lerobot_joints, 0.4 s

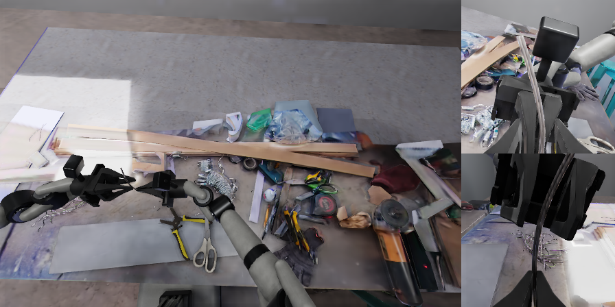R joints -8 58 -42 -106 39 -28 -56, 351 -32 159, 0 100 0, 100 0 0, 3. L joints -28 56 -61 -108 56 -15 -48, 358 -20 205, 0 -100 0, -96 0 28, 23. Camera 235 -278 691, 39 -4 -92, -4 -100 3
{"right_j1.pos": -8.2, "right_j2.pos": 58.2, "right_j3.pos": -41.6, "right_j4.pos": -106.5, "right_j5.pos": 39.5, "right_j6.pos": -27.8, "right_j7.pos": -56.0, "right_grip.pos": 3, "left_j1.pos": -28.4, "left_j2.pos": 56.5, "left_j3.pos": -61.1, "left_j4.pos": -108.4, "left_j5.pos": 55.6, "left_j6.pos": -15.1, "left_j7.pos": -48.2, "left_grip.pos": 26}

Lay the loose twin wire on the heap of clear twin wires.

{"right_j1.pos": -8.3, "right_j2.pos": 58.2, "right_j3.pos": -41.6, "right_j4.pos": -106.5, "right_j5.pos": 39.5, "right_j6.pos": -27.8, "right_j7.pos": -56.0, "right_grip.pos": 0, "left_j1.pos": -28.4, "left_j2.pos": 56.8, "left_j3.pos": -61.4, "left_j4.pos": -108.9, "left_j5.pos": 55.4, "left_j6.pos": -15.2, "left_j7.pos": -47.8, "left_grip.pos": 1}
